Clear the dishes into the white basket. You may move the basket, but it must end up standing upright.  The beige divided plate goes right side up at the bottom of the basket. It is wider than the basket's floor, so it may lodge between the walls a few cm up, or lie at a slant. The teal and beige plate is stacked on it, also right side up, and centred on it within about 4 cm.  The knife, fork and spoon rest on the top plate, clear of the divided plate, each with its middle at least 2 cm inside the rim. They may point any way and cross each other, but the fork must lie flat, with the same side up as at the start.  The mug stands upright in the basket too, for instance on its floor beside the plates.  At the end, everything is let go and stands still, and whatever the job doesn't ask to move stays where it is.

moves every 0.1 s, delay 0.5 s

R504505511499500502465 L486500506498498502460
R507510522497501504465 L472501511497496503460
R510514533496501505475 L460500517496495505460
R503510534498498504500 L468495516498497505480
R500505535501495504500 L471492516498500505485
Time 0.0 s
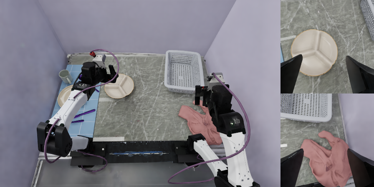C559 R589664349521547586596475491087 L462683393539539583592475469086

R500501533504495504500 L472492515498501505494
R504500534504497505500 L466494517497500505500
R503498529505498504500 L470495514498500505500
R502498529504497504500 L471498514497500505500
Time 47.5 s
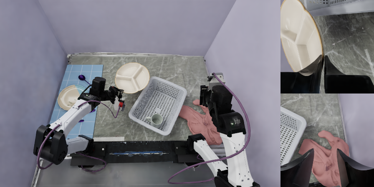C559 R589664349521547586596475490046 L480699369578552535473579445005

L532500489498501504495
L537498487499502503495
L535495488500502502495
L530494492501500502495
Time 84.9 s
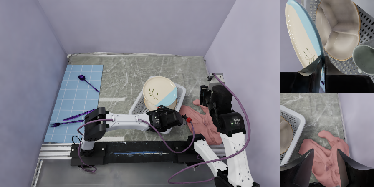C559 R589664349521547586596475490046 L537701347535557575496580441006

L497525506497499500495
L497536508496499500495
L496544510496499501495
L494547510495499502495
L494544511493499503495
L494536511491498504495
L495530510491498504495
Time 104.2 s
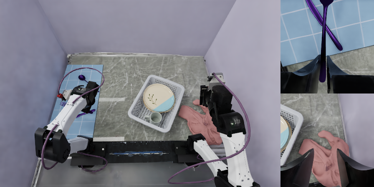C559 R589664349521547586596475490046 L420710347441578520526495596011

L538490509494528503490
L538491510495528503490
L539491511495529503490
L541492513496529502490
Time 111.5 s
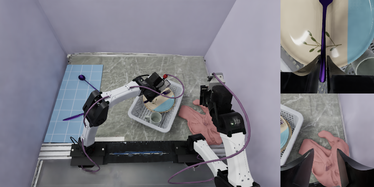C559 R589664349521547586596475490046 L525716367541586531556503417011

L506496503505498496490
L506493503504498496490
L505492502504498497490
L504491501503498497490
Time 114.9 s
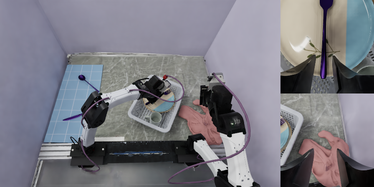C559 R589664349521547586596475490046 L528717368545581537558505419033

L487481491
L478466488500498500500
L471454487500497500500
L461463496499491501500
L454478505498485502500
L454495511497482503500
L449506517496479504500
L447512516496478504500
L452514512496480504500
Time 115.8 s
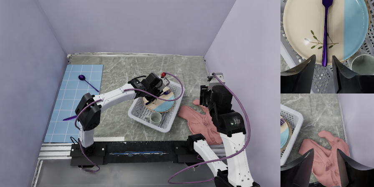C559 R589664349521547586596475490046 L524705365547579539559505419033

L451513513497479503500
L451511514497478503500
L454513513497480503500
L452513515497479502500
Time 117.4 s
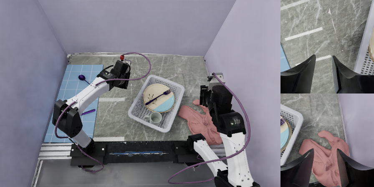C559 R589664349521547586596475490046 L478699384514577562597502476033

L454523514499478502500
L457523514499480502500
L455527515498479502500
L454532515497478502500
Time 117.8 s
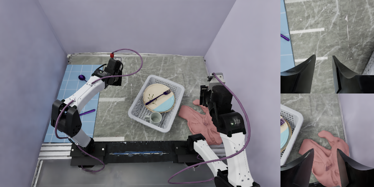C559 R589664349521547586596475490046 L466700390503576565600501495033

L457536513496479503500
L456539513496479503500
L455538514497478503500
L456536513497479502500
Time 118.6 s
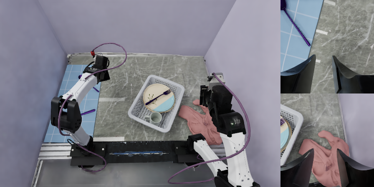C559 R589664349521547586596475490046 L443704401480573566595498531033

L456530516499479503500
L458527516501480503500
L467522512500484502500
L471522508500486502500
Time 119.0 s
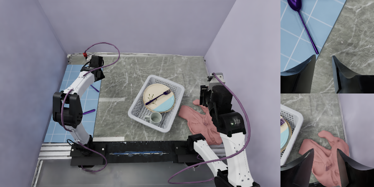C559 R589664349521547586596475490046 L431711405468573560588498548033

L475520507499487502500
L475520507499488503500
L476521505498488503500
L478522502497490503500
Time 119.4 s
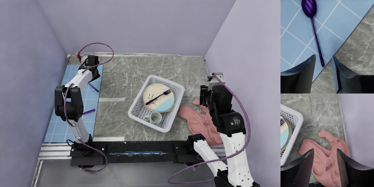C559 R589664349521547586596475490046 L420717409458573554578499562033

L480520501497491503500
L481519501497492503500
L481519501497492503500
L481519501497492503500
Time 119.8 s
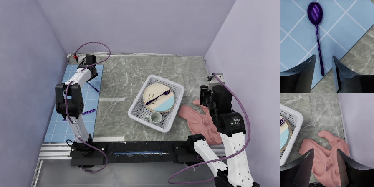C559 R589664349521547586596475490046 L415719412454572552572497569033

L483519500497492503500
L486518498497493503500
L488516497497494502500
L489515497496495502500
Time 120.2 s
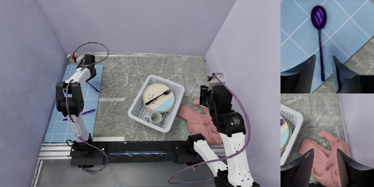C559 R589664349521547586596475490046 L412721414451572549569497572033

L489515496496496502500
L489515496496496503500
L491516494495496502500
L494512495497497502500
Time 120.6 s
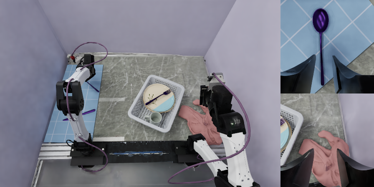C559 R589664349521547586596475490046 L410722415449571548566497575033

L497506496
L499501497
L500500498
L501500498
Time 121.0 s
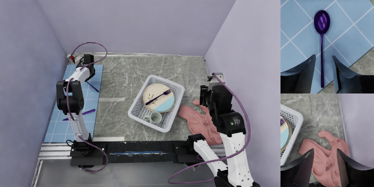C559 R589664349521547586596475490046 L408724415447571546565498576033

L501500498
L501500498
L501500498
L501500498
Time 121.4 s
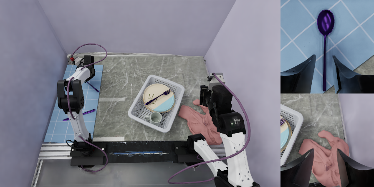C559 R589664349521547586596475490046 L407726414445571544563500578033

L501500498
hold
hold
hold
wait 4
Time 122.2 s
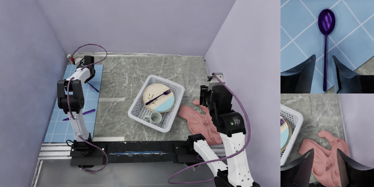C559 R589664349521547586596475490046 L407726414445572543563501578033

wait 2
L500501500
L499504501
L499507502
L499506504
L499507505501501499500
L499510505
L499512505
L499513504
L499516504
L499518504
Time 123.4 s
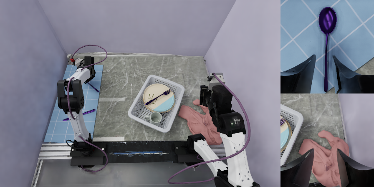C559 R589664349521547586596475490046 L407727413445572543563501578033

L499520505
L500520505
L501522504498502499500
L501525503497502499500
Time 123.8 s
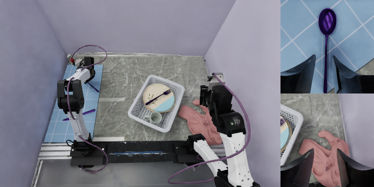C559 R589664349521547586596475490046 L406728414445571544563500578033

L501528502497502499500
L501526502497502499500
L501526502497502499500
L501525503497502499500
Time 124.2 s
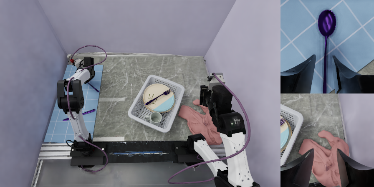C559 R589664349521547586596475490046 L406728414445570545562499578033

L501526503497502499500
L501525502497502499500
L501526501497502499500
L501525502497502499500
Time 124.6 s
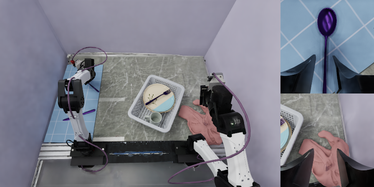C559 R589664349521547586596475490046 L406731414445571545562499578033

L501526502498502499500
L501525502497502499500
L501523501497502499500
L501519502497502499500
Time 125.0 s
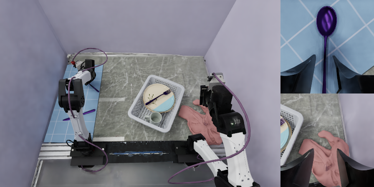C559 R589664349521547586596475490046 L406734414445571545562499578033

L501517502498502499500
L501517501497502499500
L501517501497502499500
L501516500497502499500
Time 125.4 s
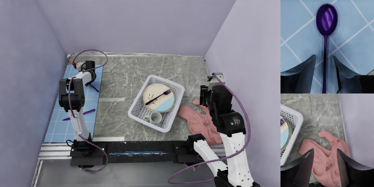C559 R589664349521547586596475490046 L406736414445571545562499578033

L501510501498502499500
L501505501
L501505499
L501504499
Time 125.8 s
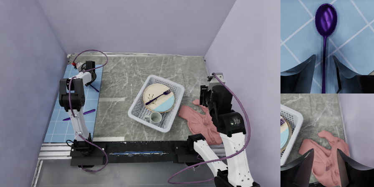C559 R589664349521547586596475490046 L406737415445571545562499578033

L500500500500500500500
hold
hold
hold
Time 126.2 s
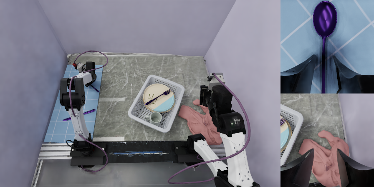C559 R589664349521547586596475490046 L406740415446571545563500577033

L500500500500500500466
L500500500500500500466
L499500499499500500479
L499500498
L499500498
L499500498
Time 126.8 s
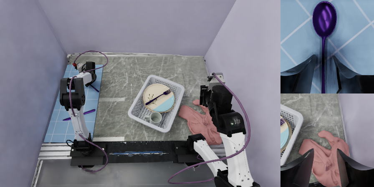C559 R589664349521547586596475490046 L406740416446571545564499577027

L499500498
L499500498
L499500498
L499500498
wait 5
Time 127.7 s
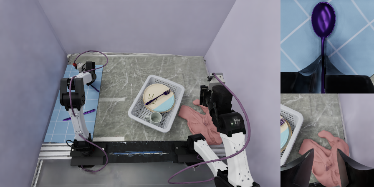C559 R589664349521547586596475490046 L406740416446571546564499577005

L502480500
L503460500500501500496
L518445495501507500496
L533431495504512500496
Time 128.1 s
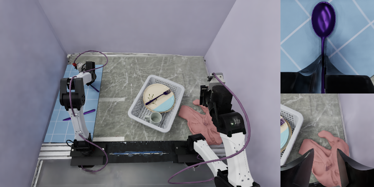C559 R589664349521547586596475490046 L406740416446571545564500577005

L530434500508511500496
L544430501511516500496
L555434498510520500496
L565437492509524499496
L552449493508519499496
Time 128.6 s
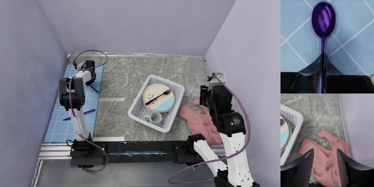C559 R589664349521547586596475490046 L406737412447575539565506576005

L552450490508520499496
L546458491507518499495
L549460489506519499495
L553459489507520498495
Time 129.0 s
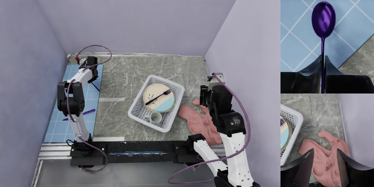C559 R589664349521547586596475490046 L417723409454575547575505566005

L541463493508515498495
L540463493509515498495
L542463493509515497495
L549461492509518497495
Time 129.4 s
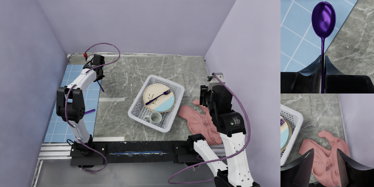C559 R589664349521547586596475490046 L431714406463575555586505551005

L543463495510515496495
L544462495510515496495
L545460496511516495495
L551457494511518495495
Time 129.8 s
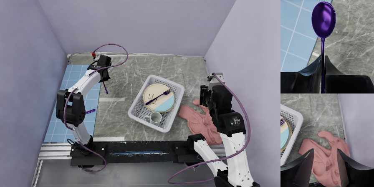C559 R589664349521547586596475490046 L443710401472576558593506537005

L545457498512515494495
L546456498512515494495
L546457497512516493495
L552458493512518493495
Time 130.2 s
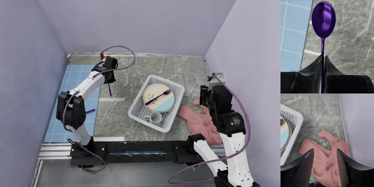C559 R589664349521547586596475490046 L454708397480578560597507523005

L545460495511515493495
L546459495511515493495
L548458495511516492495
L554460493511518492495
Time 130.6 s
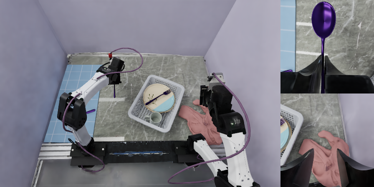C559 R589664349521547586596475490046 L465705394489578561599507509005

L546465495510515492495
L547468494509515493495
L548470494509516493495
L554471492508518493495
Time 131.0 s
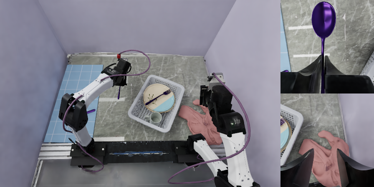C559 R589664349521547586596475490046 L474703390498579562600507496005

L561475490507520493495
L562478490506520493495
L557480491506519493495
L557480489506519493495
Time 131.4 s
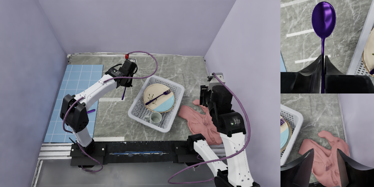C559 R589664349521547586596475490046 L486699386509577563598505480005

L557480488507520493495
L554479490507518492495
L556481489507518492495
L558482489506519491495
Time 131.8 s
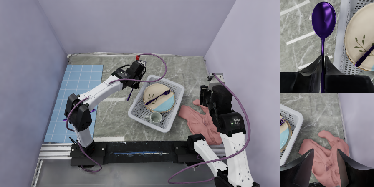C559 R589664349521547586596475490046 L500697382520577560593504464005

L553481492507516491495
L555483490506517490495
L557484489507518490495
L552481492507516489495
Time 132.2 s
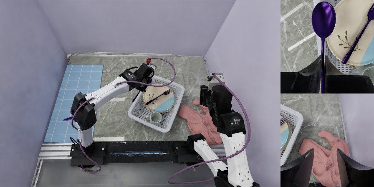C559 R589664349521547586596475490046 L511699378529578555586505449005

L556482490507517489495
L559482489507518488495
L554479492507515488495
L552487492507514488495
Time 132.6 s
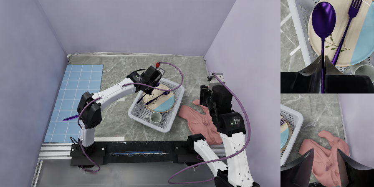C559 R589664349521547586596475490046 L521701374535580549578505437005

L548494494507513489495
L542501498507510489495
L538503501507508489495
L532497502507505489495
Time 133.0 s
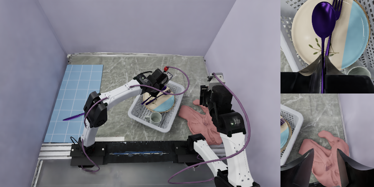C559 R589664349521547586596475490046 L531704371541580544568504427005

L527497501507504490495
L525497500507504490495
L524499500506504490495
L524498500506503491495
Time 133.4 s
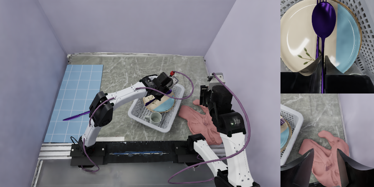C559 R589664349521547586596475490046 L538710369545580539561505421005

L524494500506503491495
L523492500506503491495
L522492498506503490495
L521493498506503491496
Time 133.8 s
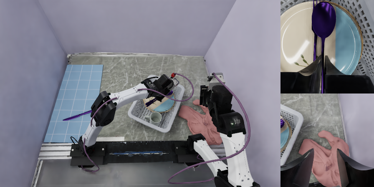C559 R589664349521547586596475490046 L540715370546579540560505420005

L521494498506503491495
L519492498505502492495
L518491498504502492495
L517491497504502492495
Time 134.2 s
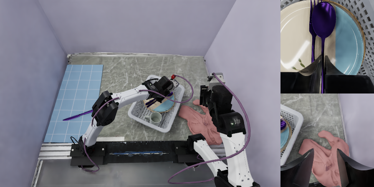C559 R589664349521547586596475490046 L541718371546579540560505420005

L517491497504502492496
L517490497504502493495
L516490497504502493495
L515489498503502493495
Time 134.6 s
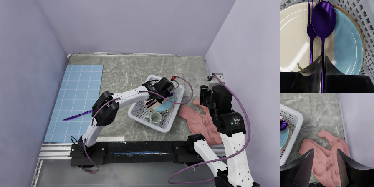C559 R589664349521547586596475490046 L542720371548578540559505420005

L513489499503501494495
L510488502503501494495
L507489503503500496495
L504491502502500497495
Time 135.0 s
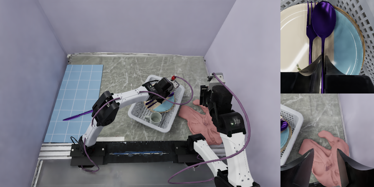C559 R589664349521547586596475490046 L543720370549577541559505419005

L501492501
L500493500
L500494500
L500494500
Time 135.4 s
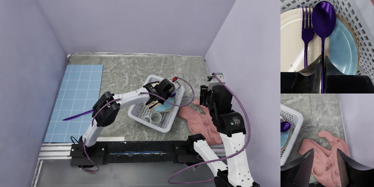C559 R589664349521547586596475490046 L545720370552575542558505419005

L499495500
L499495500
L499495500
L500495500
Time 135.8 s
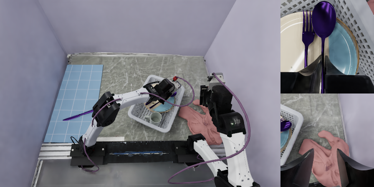C559 R589664349521547586596475490046 L546719370553574542558505419005

L500495500
L500495500
L500496500
L499498500
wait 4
L500501500499500500514
